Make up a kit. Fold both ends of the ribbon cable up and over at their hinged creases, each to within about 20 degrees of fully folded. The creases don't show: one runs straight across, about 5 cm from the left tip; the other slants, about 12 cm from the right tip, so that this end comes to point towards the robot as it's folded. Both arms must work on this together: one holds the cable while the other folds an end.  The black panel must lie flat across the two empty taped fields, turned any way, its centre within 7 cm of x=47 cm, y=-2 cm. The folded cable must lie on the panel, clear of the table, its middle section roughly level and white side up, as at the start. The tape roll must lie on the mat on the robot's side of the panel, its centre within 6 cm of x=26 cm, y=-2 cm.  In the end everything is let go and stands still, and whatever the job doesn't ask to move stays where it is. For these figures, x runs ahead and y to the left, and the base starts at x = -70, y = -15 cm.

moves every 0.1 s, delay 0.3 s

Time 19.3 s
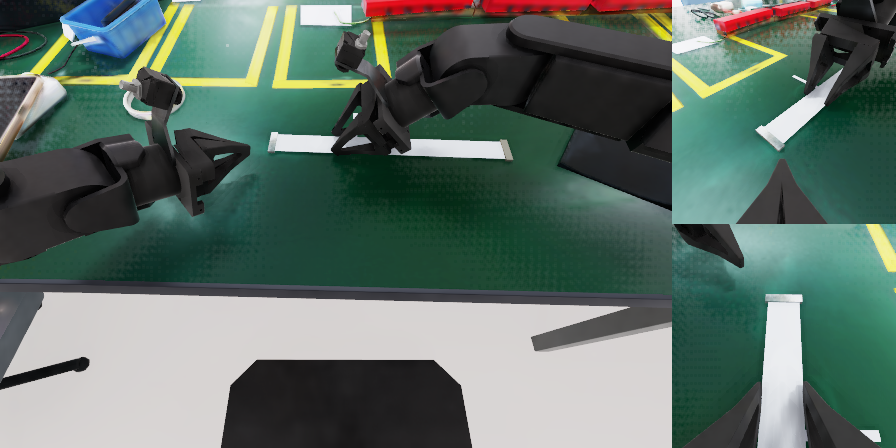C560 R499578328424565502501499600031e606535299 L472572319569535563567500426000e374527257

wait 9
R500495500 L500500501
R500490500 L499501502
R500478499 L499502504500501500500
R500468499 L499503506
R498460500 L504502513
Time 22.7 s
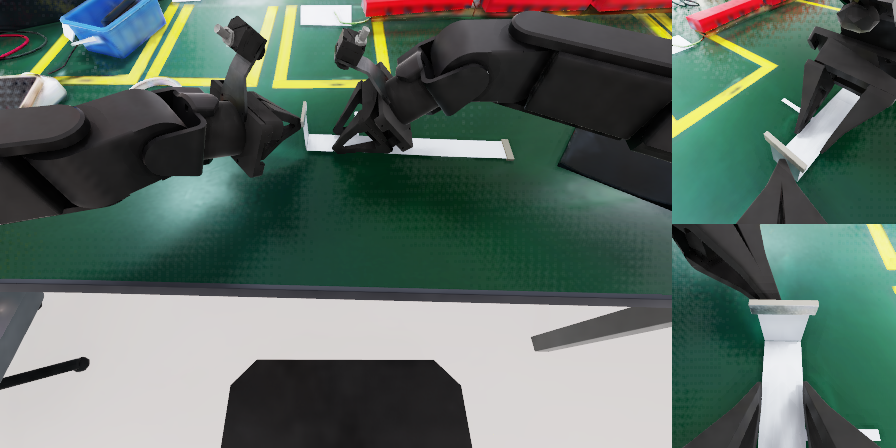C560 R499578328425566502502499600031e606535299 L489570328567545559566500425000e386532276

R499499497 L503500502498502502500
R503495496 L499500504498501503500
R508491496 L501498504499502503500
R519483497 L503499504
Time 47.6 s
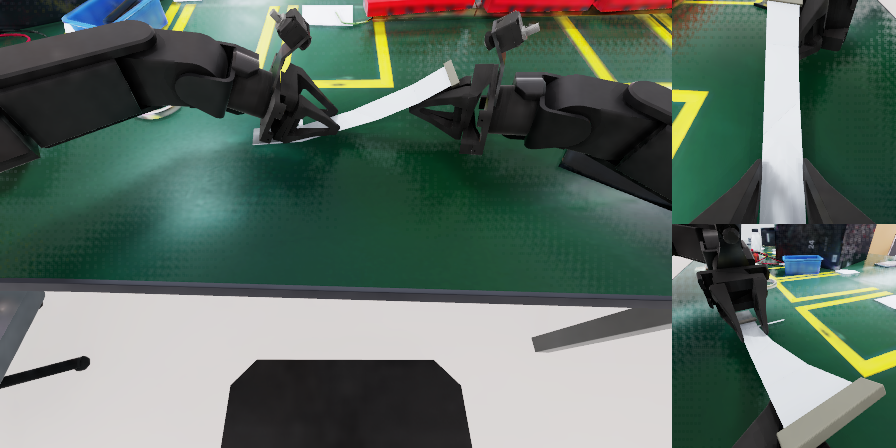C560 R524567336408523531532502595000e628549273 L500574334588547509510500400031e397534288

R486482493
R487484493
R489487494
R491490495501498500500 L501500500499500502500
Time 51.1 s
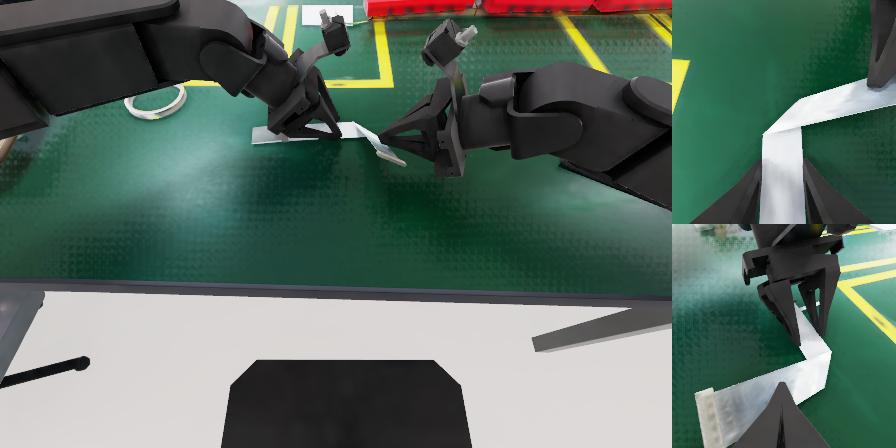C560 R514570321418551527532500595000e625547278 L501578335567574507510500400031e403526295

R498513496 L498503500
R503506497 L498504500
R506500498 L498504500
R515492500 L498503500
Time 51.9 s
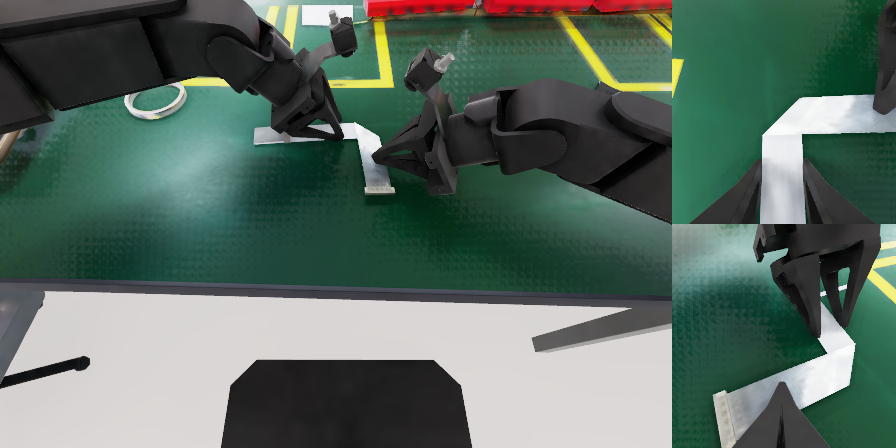C560 R513574318420555524530501596000e624548279 L501578335565576506510500400031e404525296

R511497501
R511498500
R513497502
R512497503
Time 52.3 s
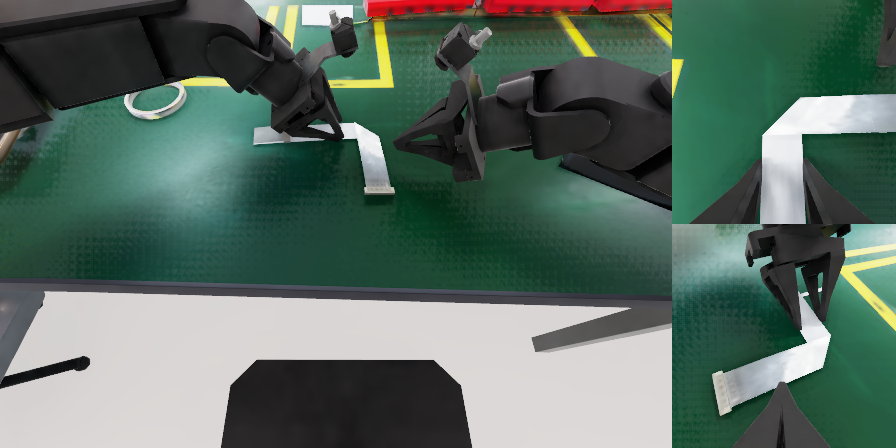C560 R519570319421555525530500595000e628545275 L501578335565576506509500400031e404525296

R511496504
R512495504
R511496505
R509497505
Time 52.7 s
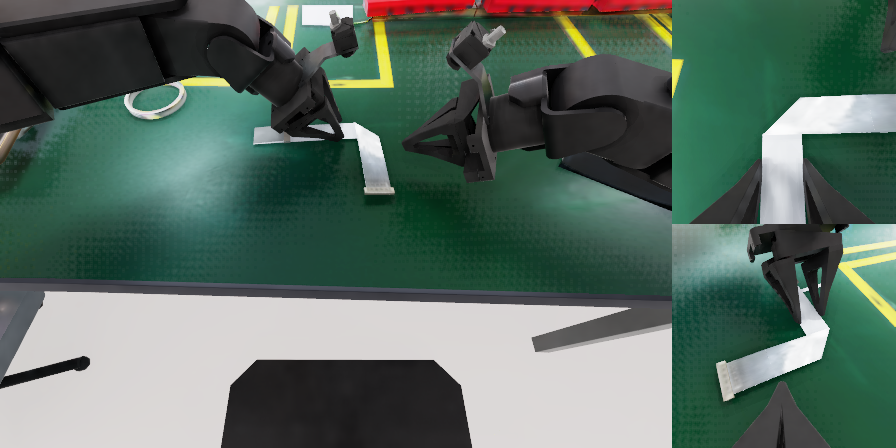C560 R521569318421556524530501596000e630544273 L501578335565576506509501400031e404525296

R505498504
R505498504
R505498504
R505498505
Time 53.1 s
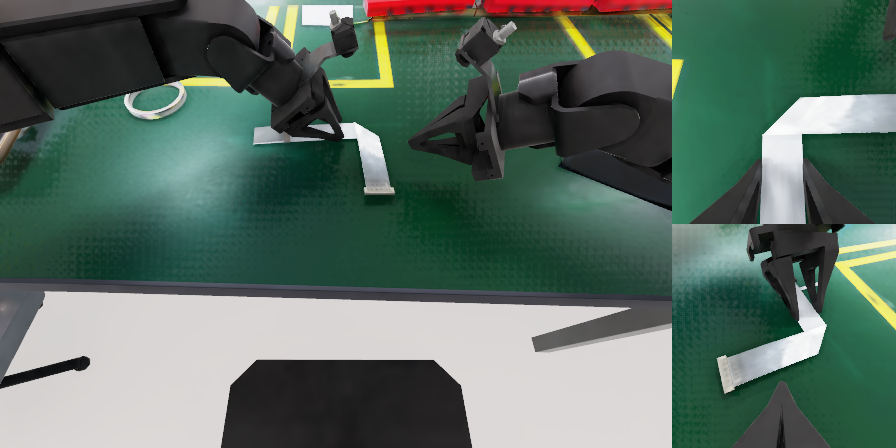C560 R523569319421556525530500595000e631543272 L501578335565576506509501400031e404525296

R504498503
R503499503
R502500502
R501500502
R501500502
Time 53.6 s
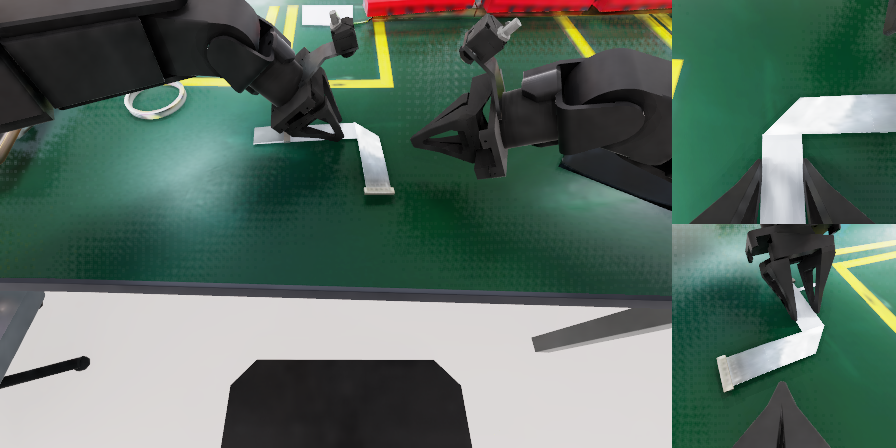C560 R524568319421556525530500595000e631542272 L501578335565576506509501400031e404525296

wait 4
R510497501 L498496501
R519493502 L496493501
R532493505500503498540 L493489502
R536494504499503497540 L490486503
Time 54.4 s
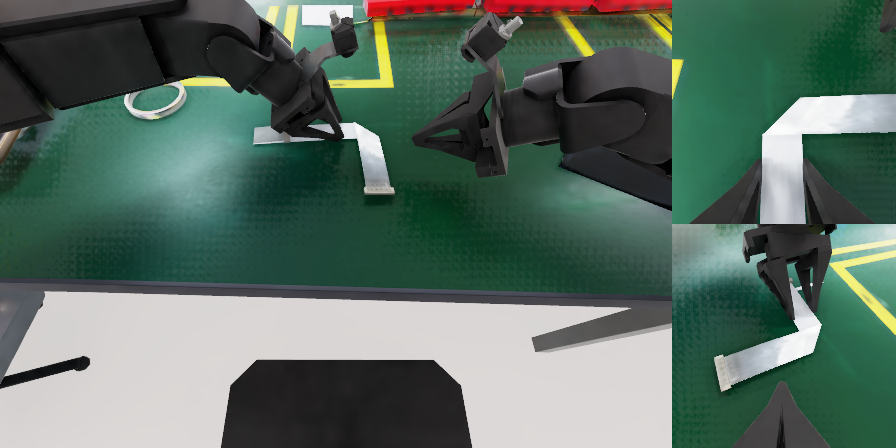C560 R524568319421555525530501595000e632542271 L501578335565576506509501400031e404525296

R532495502499502497540 L490482505
R532498503499504497540 L481479510
R534501501498504496540 L475476512
R530502500498503496539 L476478513501497499500
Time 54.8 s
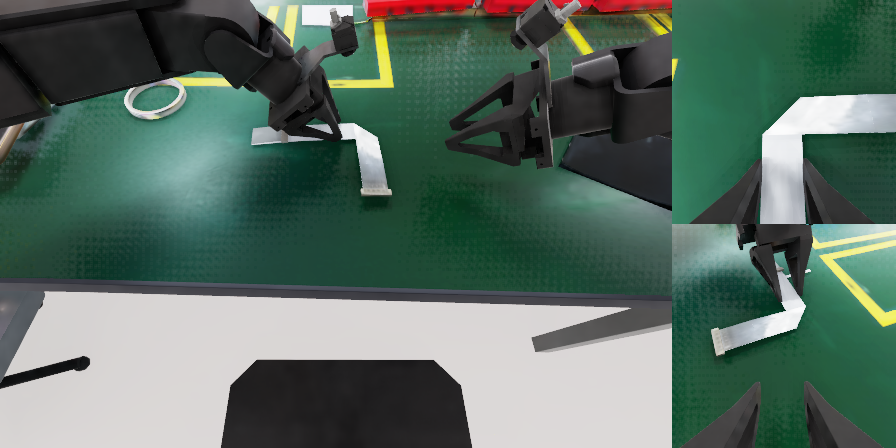C560 R536565320422557525532501595039e637536264 L500577334563577504507500400031e404524296

R531502500498504496522 L475477514501497498500
R533502499498504496508 L474475512501498497500
R531502500498504496500 L473476515501496498500
R531502500497504496500 L473476515501495498500
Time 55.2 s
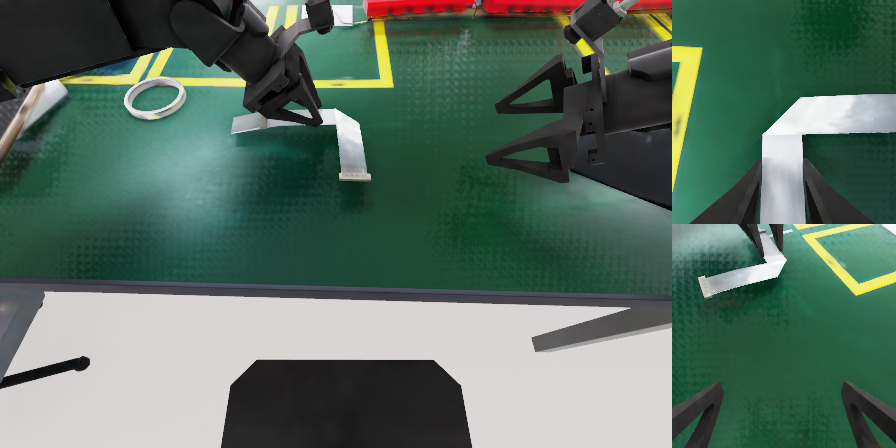C560 R549565320426562527536502593099e643529256 L493572336563578503506499400031e400519293

R532502499497504495500 L474476514502495497500e485496486
R530502500498504496500e505493484 L476478512502494497500e485498486
R532501501498504496500e504493483 L476482512501489496500
R533506498497504496500 L476487511501486497500
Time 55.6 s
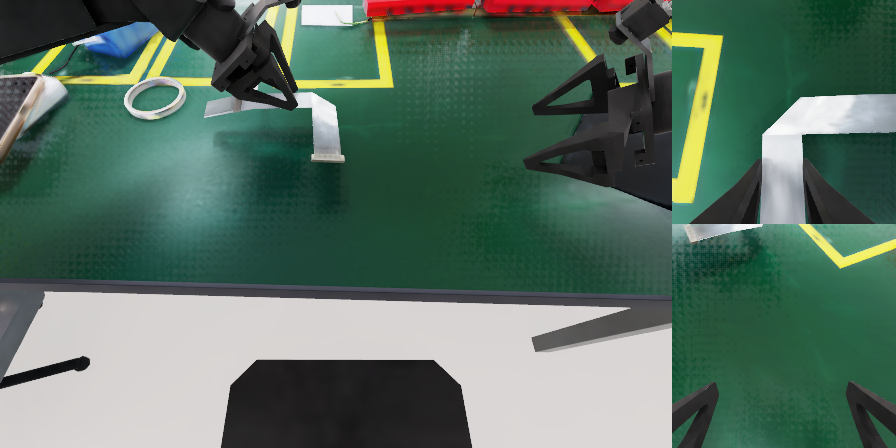C560 R561565319431566528540503592099e645525250 L484568339562578504509499400031e397516290

R530510496496504496500 L479488506501489497500
R532510497495505496500 L481487504501489497500
R533509496495504496500 L480487506501486497500
R531509497496504496500 L481487503502488497500
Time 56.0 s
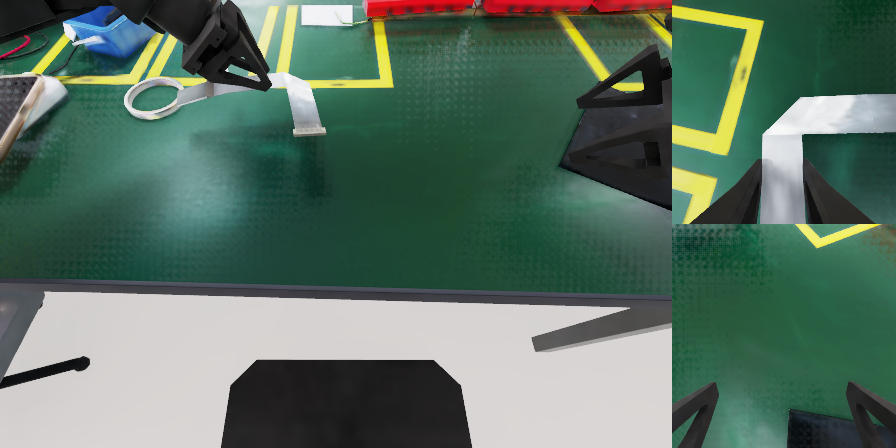C560 R575563320437571532546500589099e647520242 L474564344560578515525500403031e391516284

R533508497496505496500 L480487503502488498500
R533509496495504496500 L480488505501487498500
R530508497496504496500 L483488503501489497500
R532508498496504496500 L481488504502488497500
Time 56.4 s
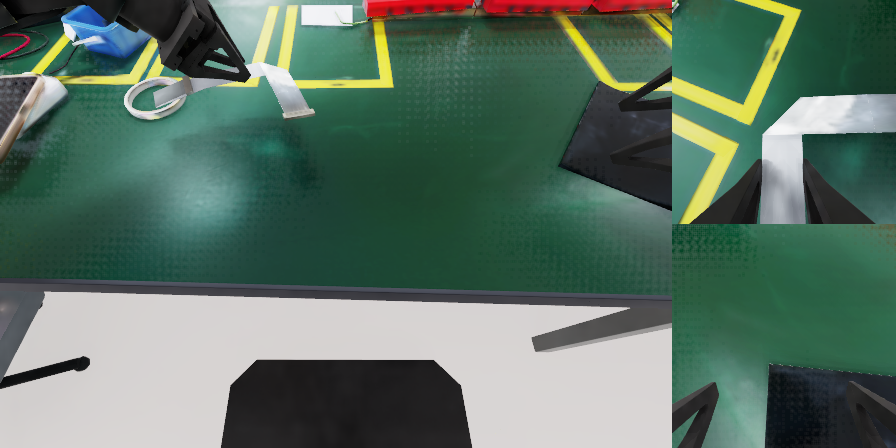C560 R585564320441574533549501587099e648517238 L467563347557578526541500409031e387515280

R533508496495503495500 L479489504502486497500
R531507498496505496500 L482490502501489497500
R532507498497505497500 L481491502501489498500e490506486
R534507496496504496500 L480490505501486498500e491506486
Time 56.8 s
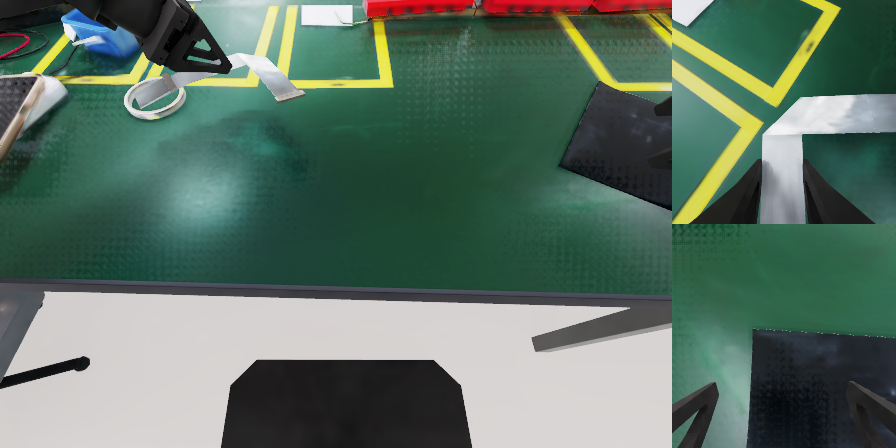C560 R597565319447579532552501585099e648514235 L460562350551578536557501418031e384515275

R532507497496504496500 L482491503501489497500
R532507497496504496500 L480490503502489498500
R535506497496504495500 L477490506502485498500
R531504499497505496500 L481491503501488498500
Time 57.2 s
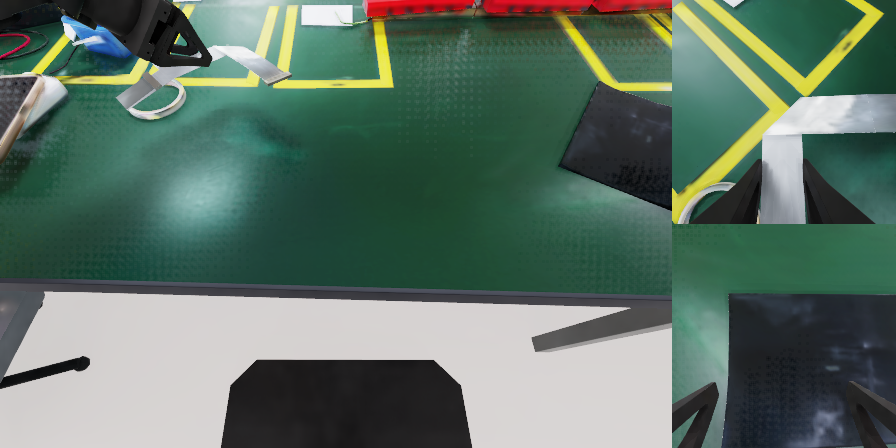C560 R612566319453583532558501582099e649513232 L451561352543578545572500431031e381516271

R532503499498505496500 L482491503501489498500
R531504497497503496500 L481491504502488498500
R532504499497504496500 L481491503502489498500
R519503501499503498500 L488492501501494498500
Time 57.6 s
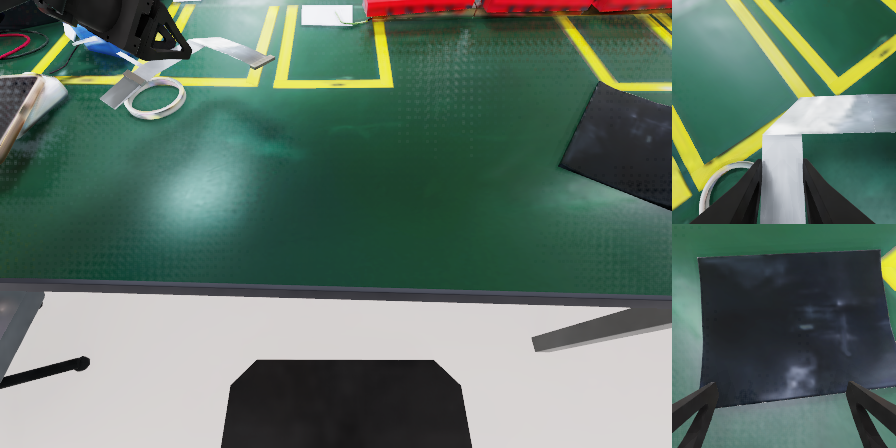C560 R623567318459586531561501579099e649512232 L444561355533578553584501446031e379516269

R513505500499502498500 L489492501501494498500
R513508499498501497500 L485492503502491498500
R514508499498502497500 L486491502502492498500
R512507499498501498500 L488492501501494498500
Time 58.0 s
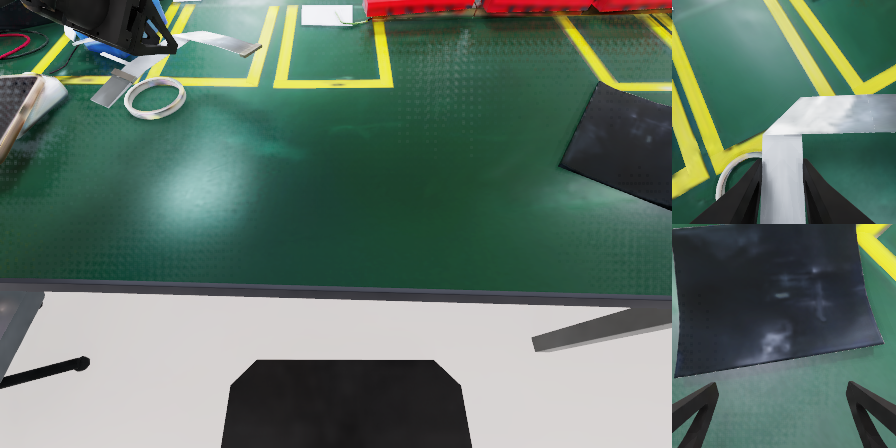C560 R632567318463588531564500577099e649512231 L438560357527578556590501456031e379515268

R509507499 L490492501502495498500
R508507501498501498500 L491492501502495499500
R503509501 L491492501501495499500
R499510501 L491491501502495498500
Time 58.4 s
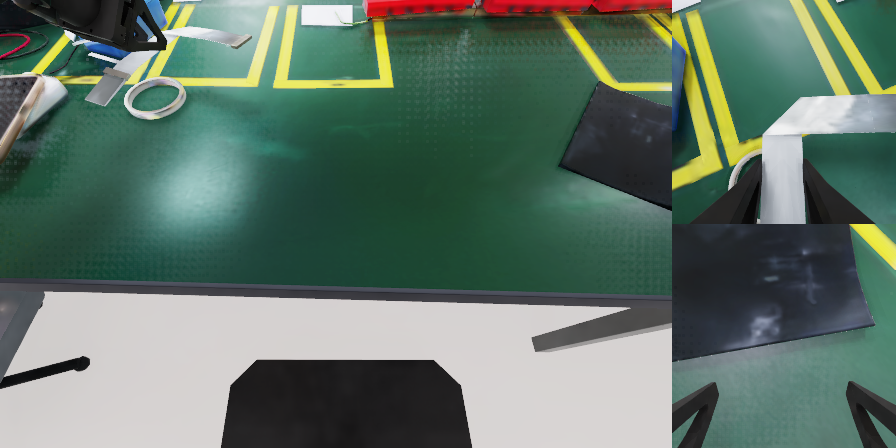C560 R637568317465589530566500575099e649512231 L435560358522578558593500464031e379515267

R500512501 L491491502502495498500
R499513500 L492491501502496498500
R498511499 L495491500502498498500
R498510498 L496491499
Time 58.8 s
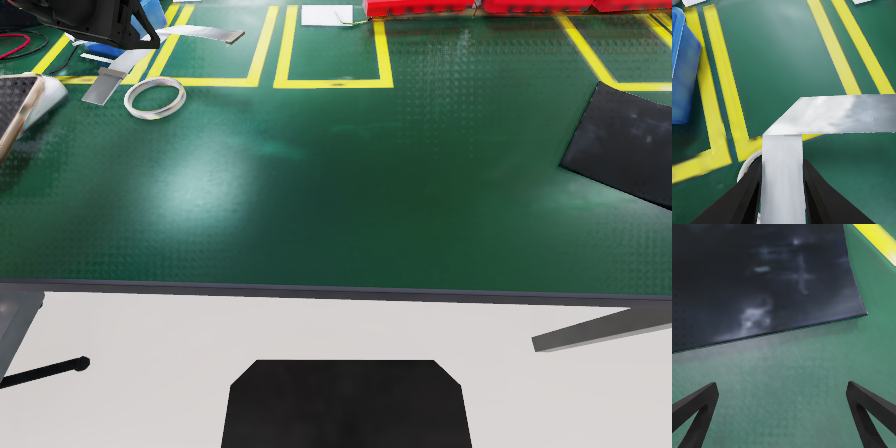C560 R640569318467589531567499574099e649512232 L432560359518578560596501471031e379515267

R498509499 L496492499
R498509498 L496492500
R497509499 L496492499
R497509498 L496492499
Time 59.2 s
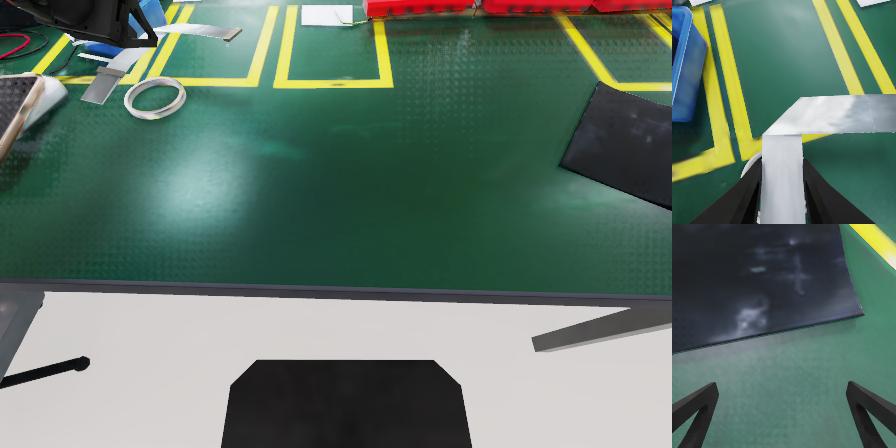C560 R640569318467589532567499574100e649512232 L431560359517578560596500472031e378515267

R497508498 L497495499
R499506498 L500497499
R499504499
R499502500
hold
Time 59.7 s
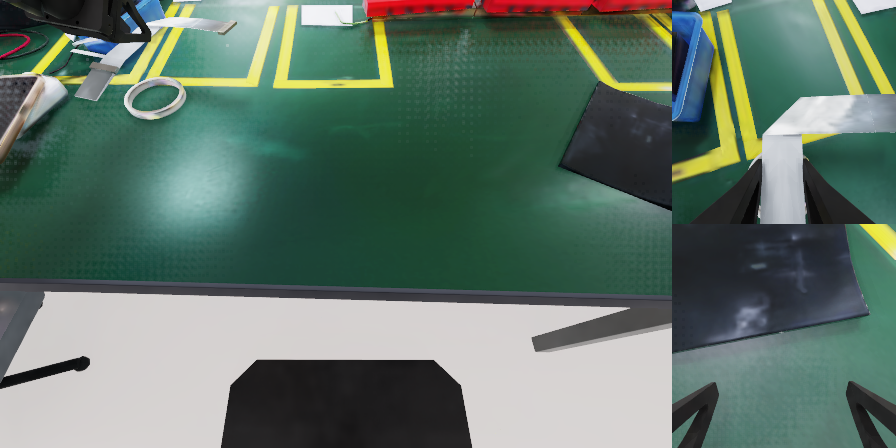C560 R639571318467589530567499575100e648513233 L430558359517577561596500473031e378515266

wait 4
R499502498
R499505496
R497508493500498500500
R494510493
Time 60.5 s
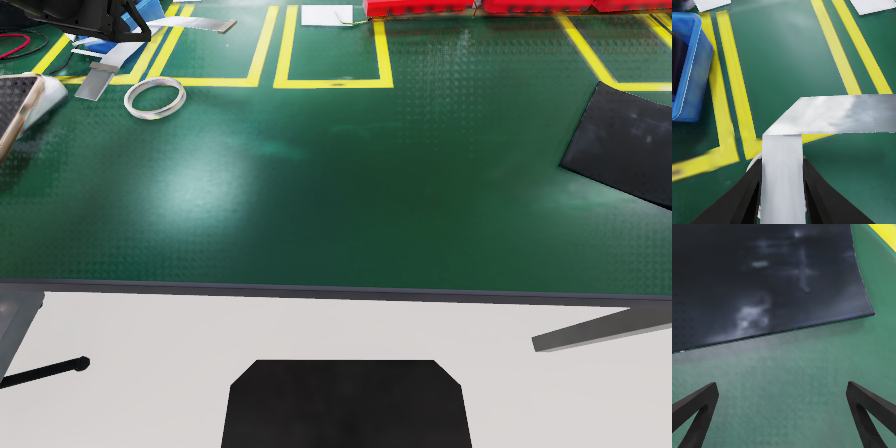C560 R639572318467590530566500575100e648513233 L430558359518577561596500473031e378515266

R491507496500497499500
R490504499499496499500
R487499505501496500500
R484499509501495501500
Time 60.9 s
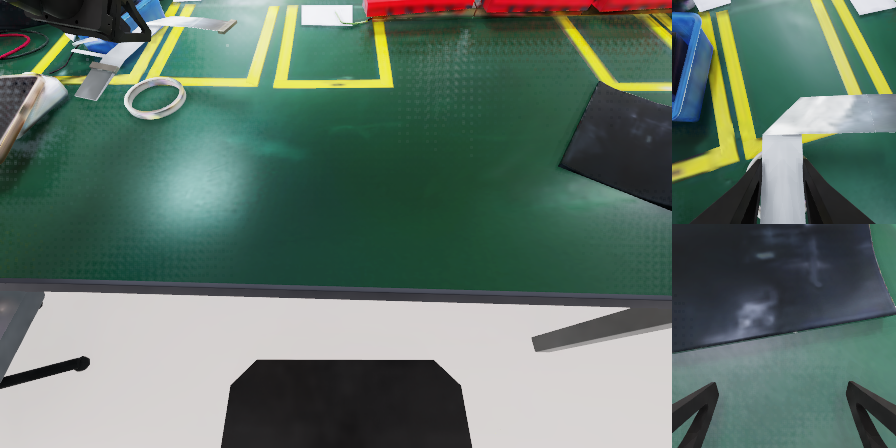C560 R638576317466590529565500576100e648513233 L430558359518577561596500473031e378515266

R481498511501494501500
R481495514502495501500
R481495516502495501500
R478495518502494502500
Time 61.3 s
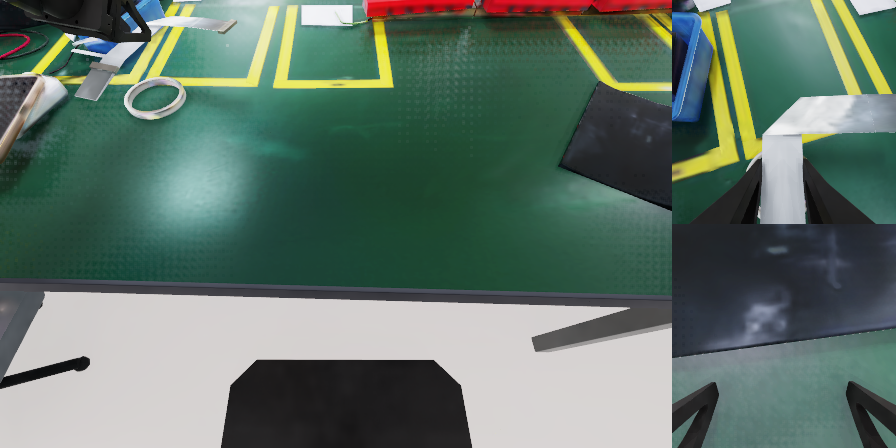C560 R634579317466591525561501579099e648515235 L430558359518577561596500473031e378515266

R478495519502494502500
R479495520502495503500
R478495521502495503500
R477495523502494503500
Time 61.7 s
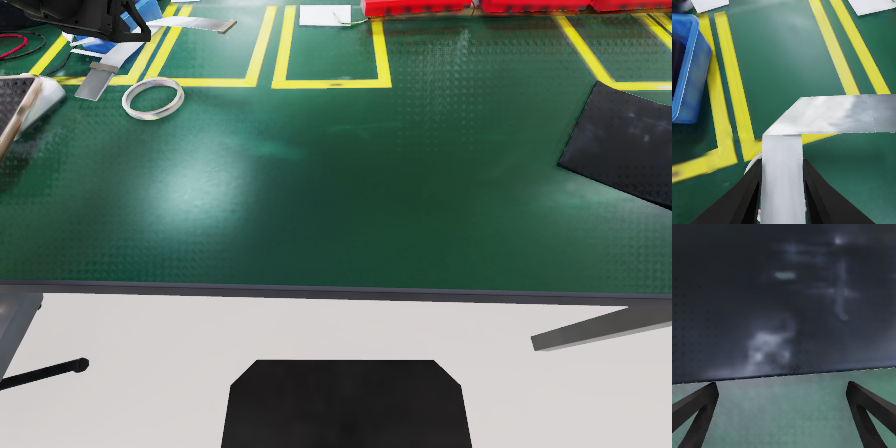C560 R630579321466591523556500583099e648518239 L430558359518577561596500473031e378515266

R474495521502493502500
R472495520502494502500
R500500500500500500500 B500500500
R500500500500500500500
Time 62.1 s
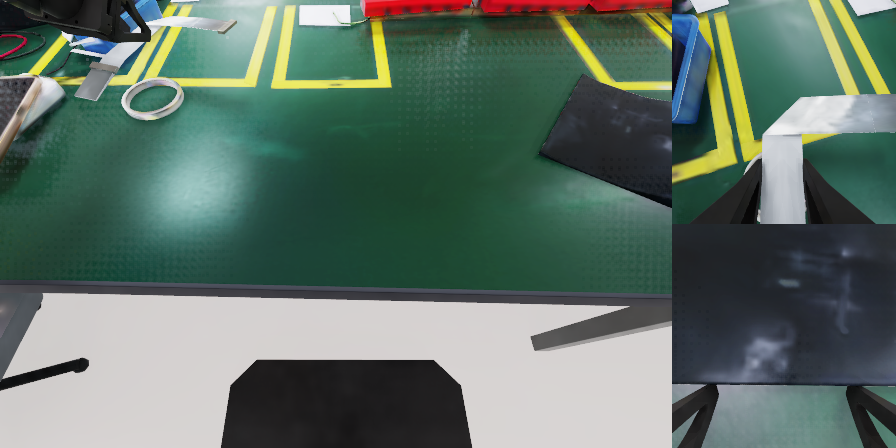C560 R624579327464591521550500586100e646521245 L430558359518577561596500473031e378515266

R508499496
R507498497
R507499497
R507498498
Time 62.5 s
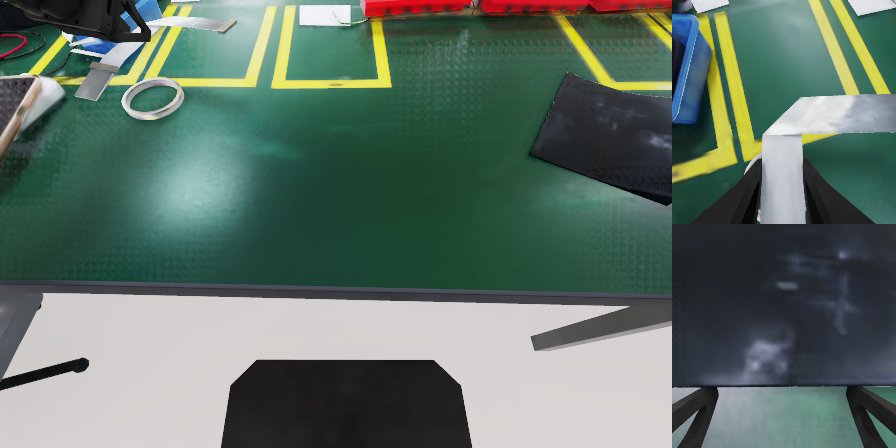C560 R621579329463591520548500588100e646523248 L430558359518577561596500473031e378515266

R507499498
R507495497
R508491497
R508483497
R506477498
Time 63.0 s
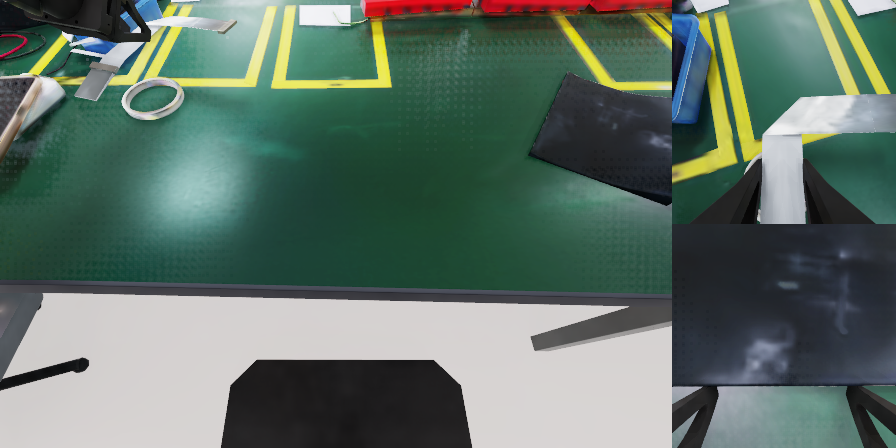C560 R622579328463591520548500588100e646522248 L430558359518577561596500473031e378515266

R505475501
R504478503503501501500
R502486502
R500489503
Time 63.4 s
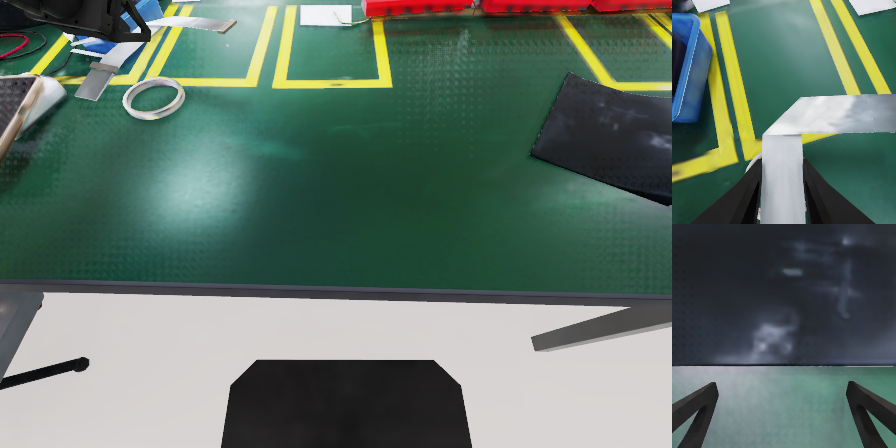C560 R624575326465592518549501587100e646521247 L430558359518577561596500473031e378515266

R500491503
R500491503
R500490503
R500490503
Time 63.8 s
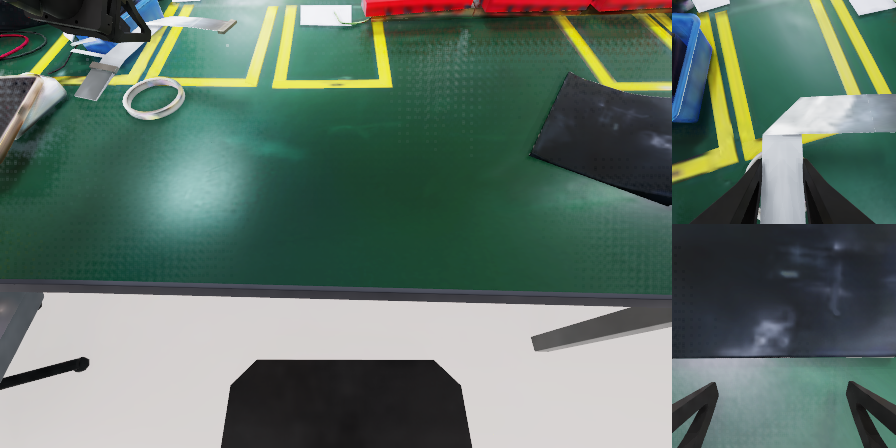C560 R625574326465592518549501587100e646520246 L430558359518577561596500473031e378515266

R501493502
R501496501
R500498500
R499497501
R500498500
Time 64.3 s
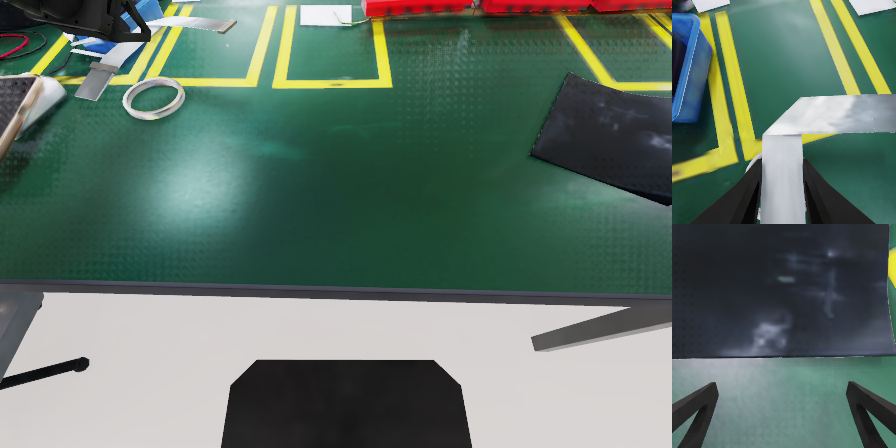C560 R625572327465591520549500587100e646519246 L430558359518577561596500473031e378515266

hold
hold
hold
R501502498500501500500
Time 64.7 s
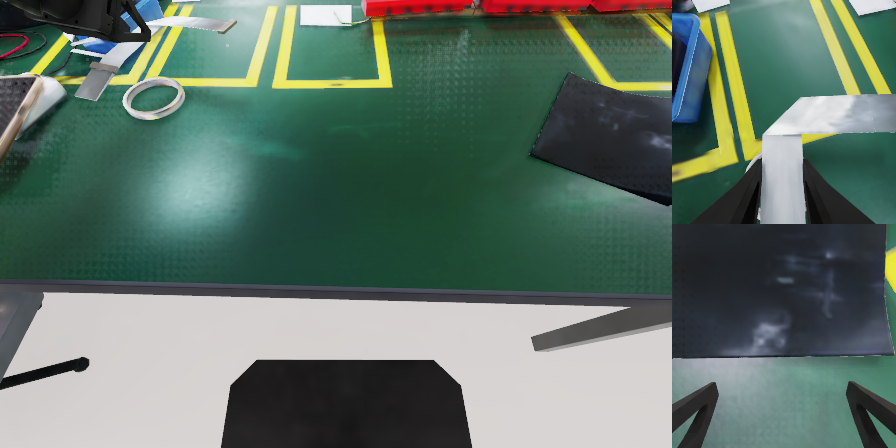C560 R625572327464591520549500587100e646519246 L430558359518577561596500473031e378515266

R503503497501502501500
R507509492500504500500
R509514489499506500500
R505517488499504500500
R502514491499502500500
R495511496499499500500
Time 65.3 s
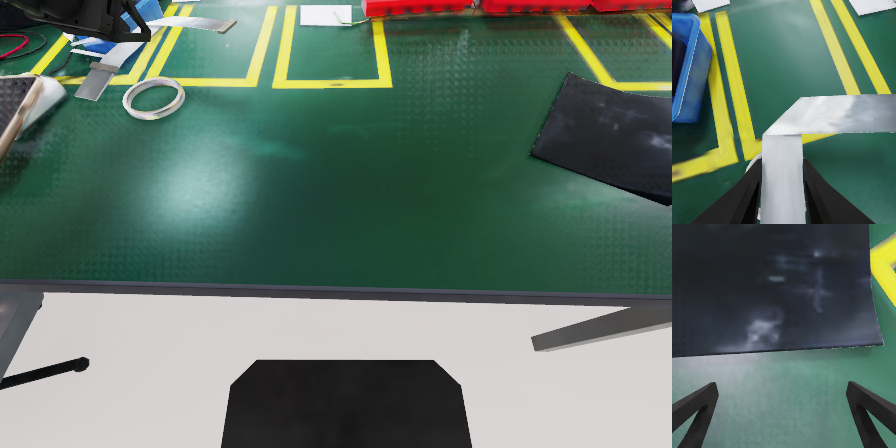C560 R627572326463590525554499584100e647518243 L430558359518577561596500473031e378515266

R491511500499497499500
R487509503499496499500
R485508504499495500500
R485508504499495500500
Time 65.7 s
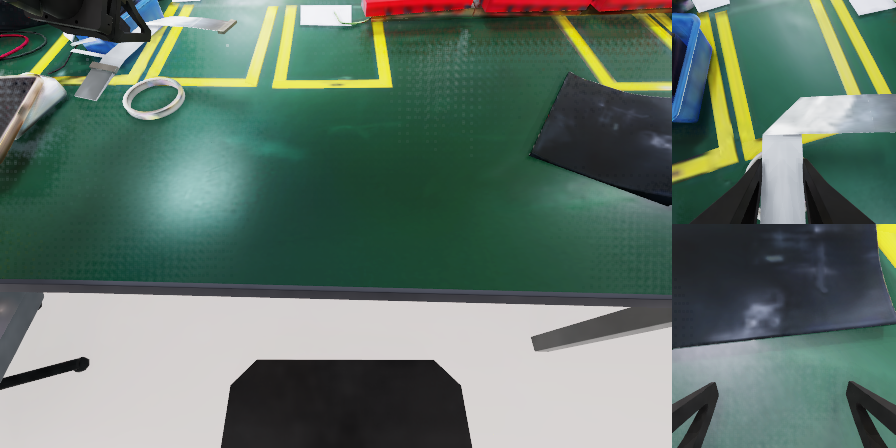C560 R629575324464589526557499582100e647518241 L430558359518577561596500473031e378515266

R488506504499496500500
R490504503499497499500
R488504504499497500500
R487504504500496500500
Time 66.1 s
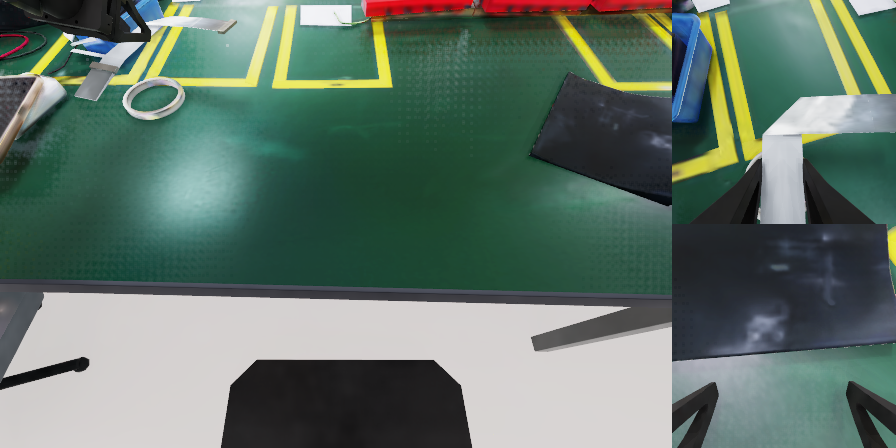C560 R626576325463590524554499584100e647519243 L430558359518577561596500473031e378515266

R487502505500496501500
R488502504500497500500
R491501505
R492501503
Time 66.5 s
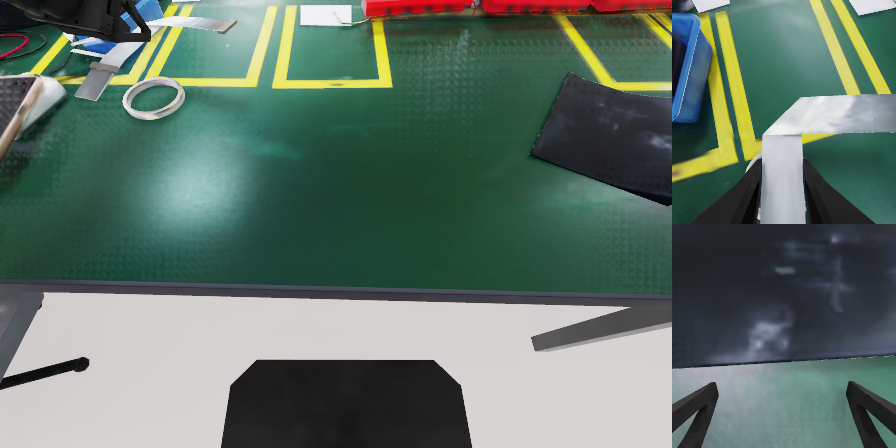C560 R624578326463590523552500585100e647520244 L430558359518577561596500473031e378515266

R493501502
R493501502
R493501502
R493501502
R494500502
R497500501
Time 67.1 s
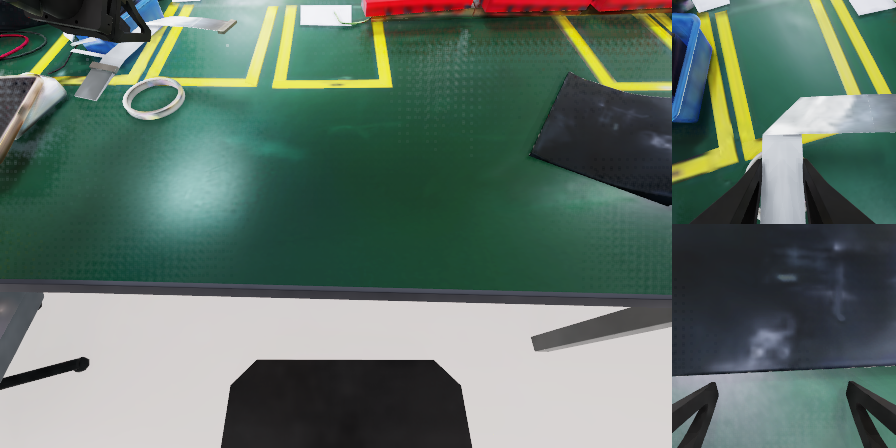C560 R623578327463590523552500586100e647521245 L430558359518577561596500473031e378515266

hold
hold
hold
R498500502
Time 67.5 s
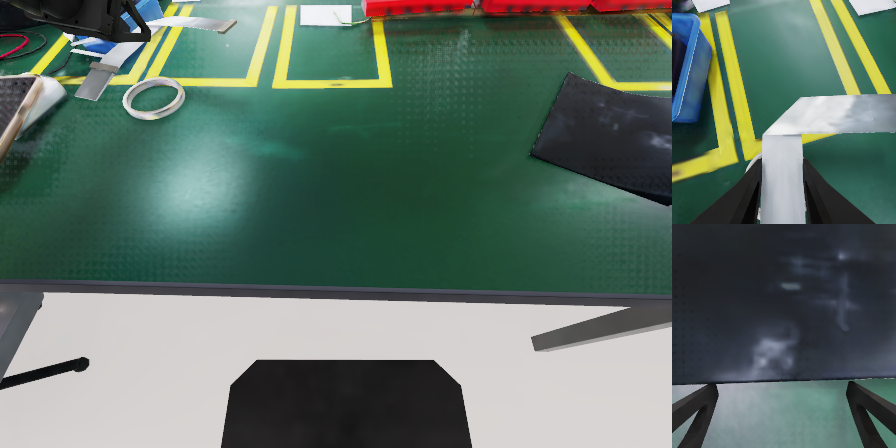C560 R621578327462590522551500586100e646521246 L430558359518577561596500473031e378515266

R496500504500498500500
R496499504
R497500506
R498501506
R496501507500499501500
R495501506
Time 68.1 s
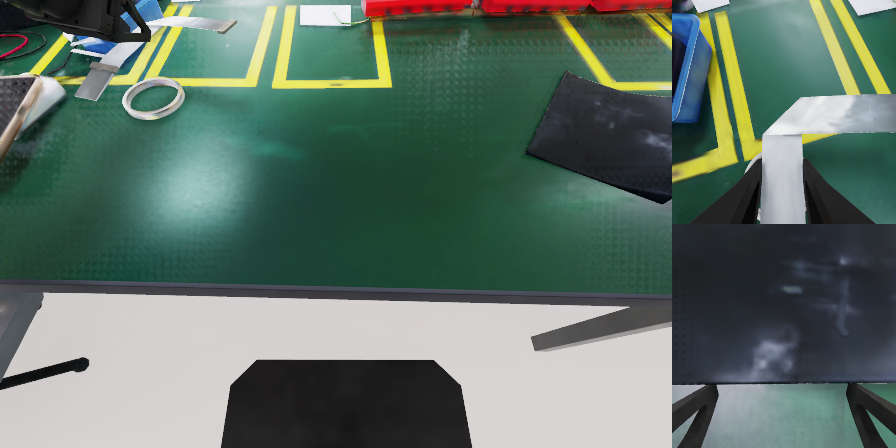C560 R619577328462590522549499587100e646522247 L430558359518577561596500473031e378515266

R496501506
R496502506499499500500
R495502506
R494501507
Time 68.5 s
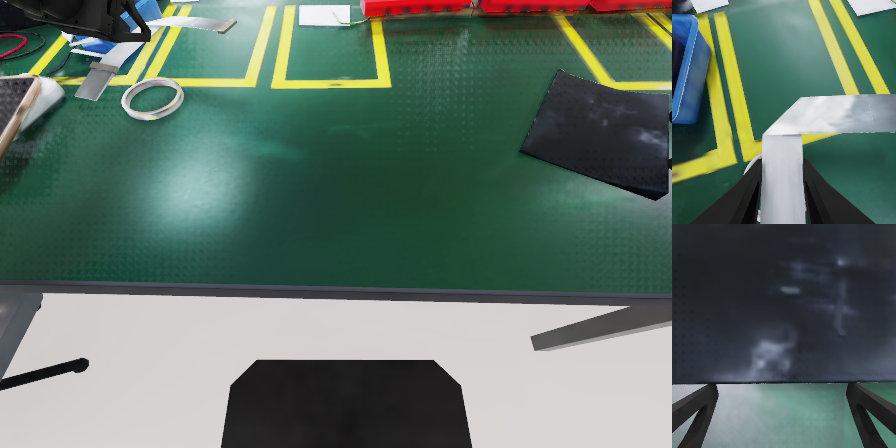C560 R618577330462590522547499588100e645523249 L430558359518577561596500473031e378515266

R495502505499499501500
R495501506
R494501507500499502500
R494501506
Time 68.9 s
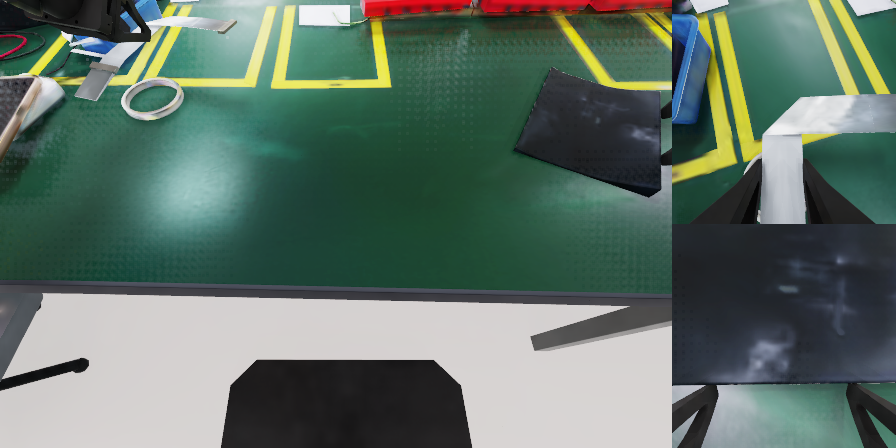C560 R616577332463590521546499589100e645523251 L430558359518577561596500473031e378515266

R495501505499499501500
R495501505
R493500506500499502500
R493501505
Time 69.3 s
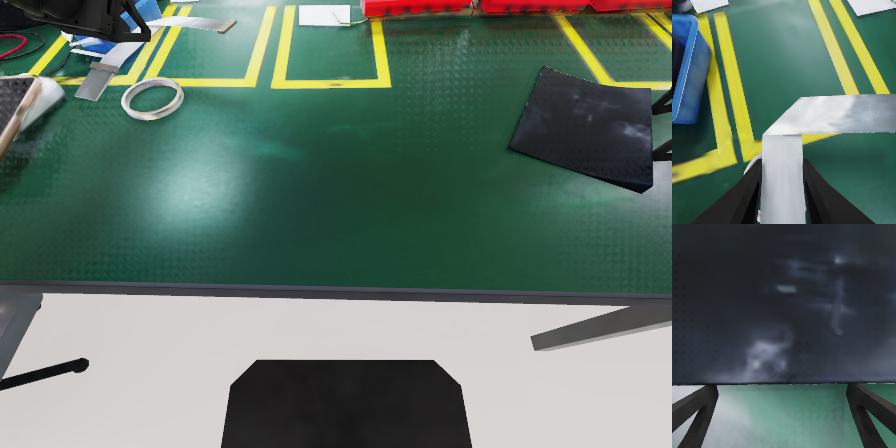C560 R614577334462590520544499590100e644524254 L430558359518577561596500473031e378515266

R493501505499499502500
R492501505499498501500
R492501505
R493501504499499502500
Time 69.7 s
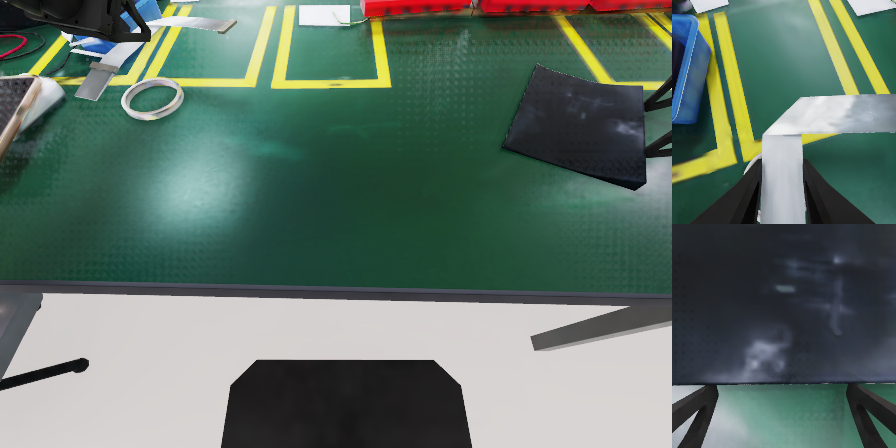C560 R612577336462590519542499591100e643525256 L430558359518577561596500473031e378515266

R493501503499498502500
R492501503
R492501503500498501500
R492501502
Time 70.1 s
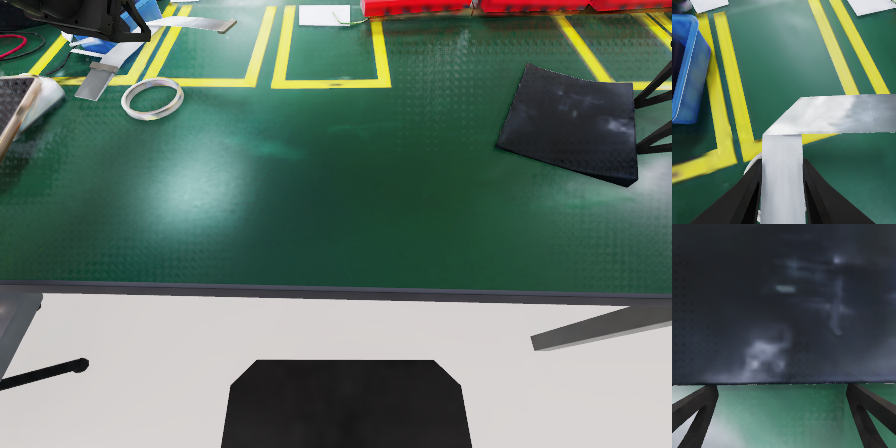C560 R609577338461590518540499592100e642526258 L430558359518577561596500473031e378515266

R491500503499498501500
R490501502499497501500
R489500503500498502500
R490501502499498502500
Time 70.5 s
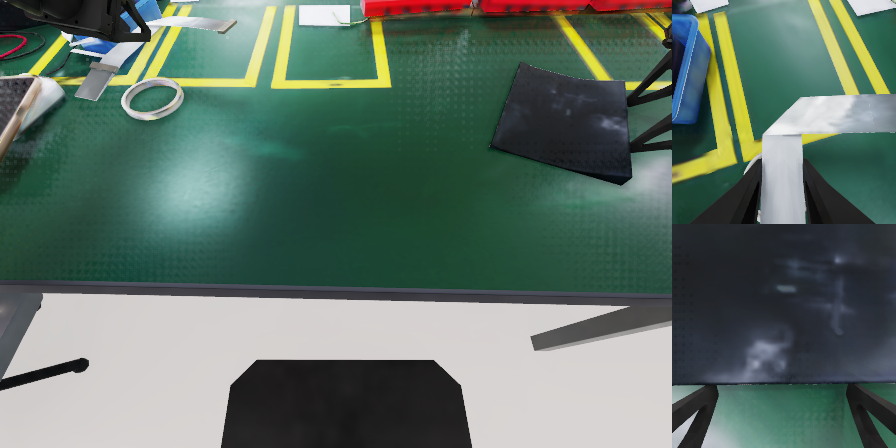C560 R607578338461591517538499593100e641526260 L430558359518577561596500473031e378515266

R490501502499497501500
R488501502499497502500
R489501502
R491501501499498501500
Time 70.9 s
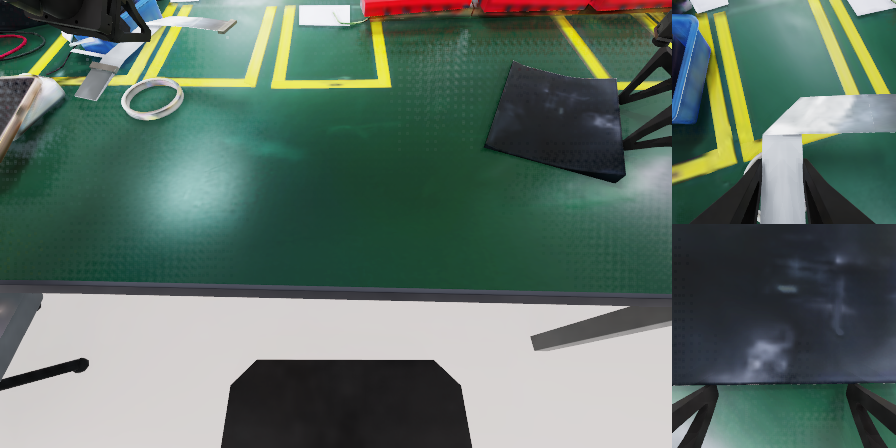C560 R604577339460590516535499594100e640527262 L430558359518577561596500473031e378515266

R490500501500497501500
R488500502500497502500
R488501502500497501500
R489500502
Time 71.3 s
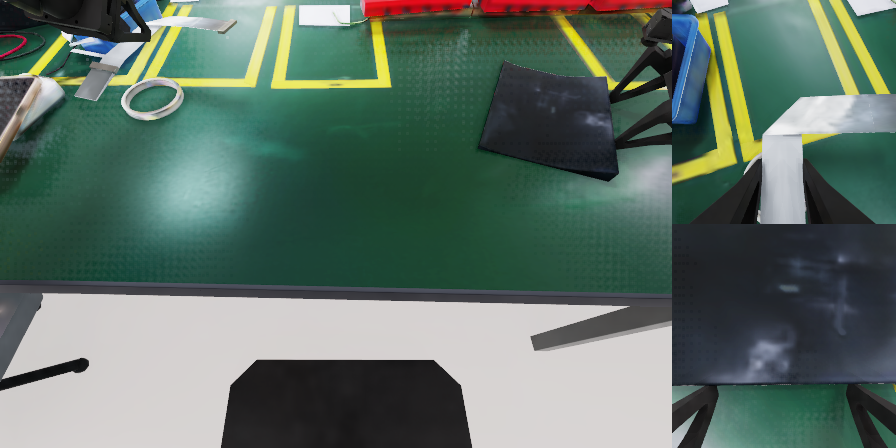C560 R602578340460590515533499594100e639527264 L430558359518577561596500473031e378515266

R488500501499497501500
R488500501499496501500
R488500502500497502500
R489502501
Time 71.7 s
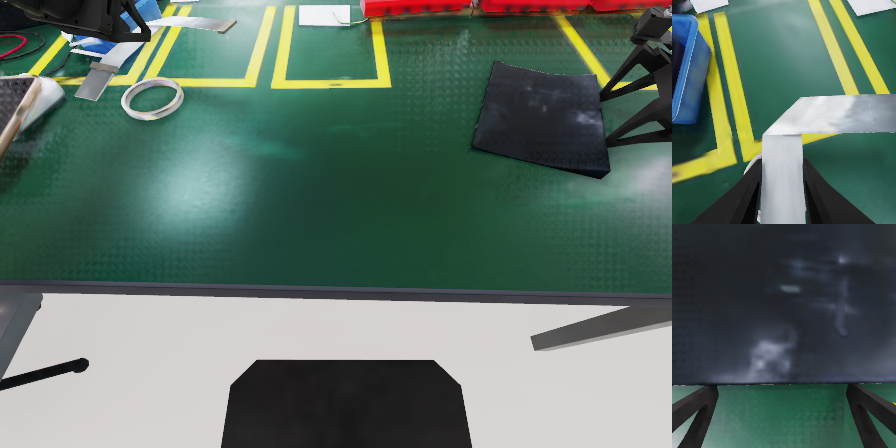C560 R599578341460590514531499595100e638528266 L430558359518577561596500473031e378515266

R491502501
R490501500499498501500
R488502500
R486501501
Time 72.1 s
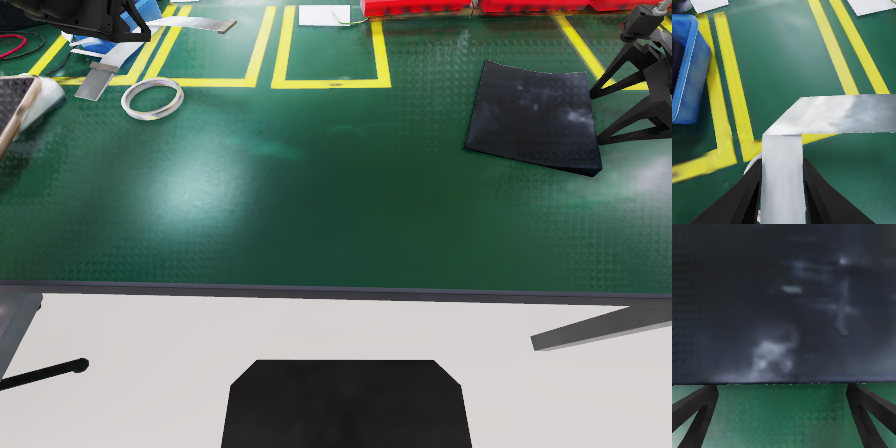C560 R596577342459590513528499596100e637528267 L430558359518577561596500473031e378515266

R487501501
R487501500499498501500
R487501500
R486500500
